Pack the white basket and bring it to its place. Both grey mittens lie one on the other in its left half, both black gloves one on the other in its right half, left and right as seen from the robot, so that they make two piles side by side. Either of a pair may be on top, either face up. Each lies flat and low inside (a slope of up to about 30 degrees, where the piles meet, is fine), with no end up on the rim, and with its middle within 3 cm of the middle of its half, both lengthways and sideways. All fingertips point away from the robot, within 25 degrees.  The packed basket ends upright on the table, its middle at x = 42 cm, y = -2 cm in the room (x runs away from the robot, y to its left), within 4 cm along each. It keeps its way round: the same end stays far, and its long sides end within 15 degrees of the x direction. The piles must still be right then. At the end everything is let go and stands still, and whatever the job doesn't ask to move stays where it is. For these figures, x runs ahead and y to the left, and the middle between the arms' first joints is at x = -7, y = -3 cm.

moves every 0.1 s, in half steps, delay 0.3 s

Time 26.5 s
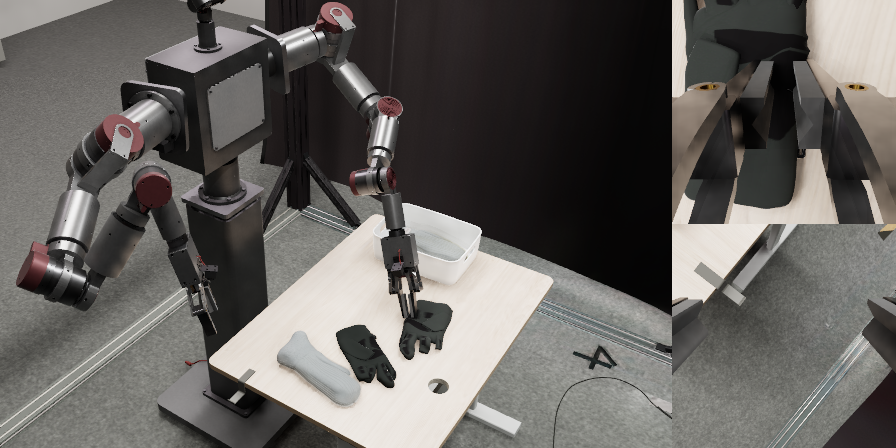C533 R436761552529595485510481402082e376719533 L549814620516586451410533528010e537720726

L500500500500500500493
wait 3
L503486501
L505470504500498500493
L512438507497494499493
L518414509497492499493
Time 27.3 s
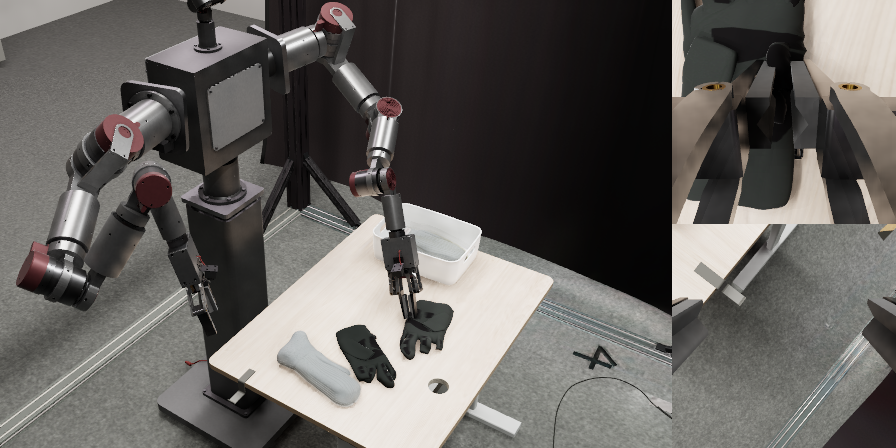C533 R436761552529595485510481402082e376719533 L548815620516586451410533528008e538720726

L525392512497490499493
L526376514496488498493
L529370517496488498493
L528370520494486499493
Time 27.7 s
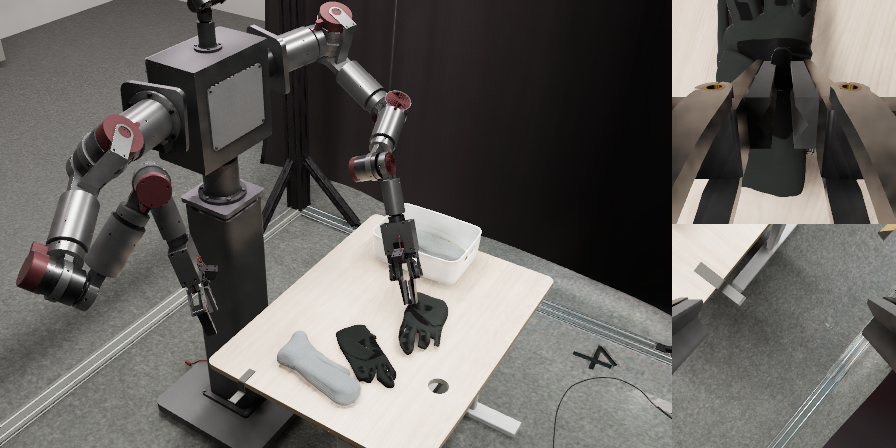C533 R436761552529595485510481402082e376719533 L549801622517585451408532524008e544716728

L528382541496476501493
L530394565497470499493
L529424592498460501493
L528450612499452503493
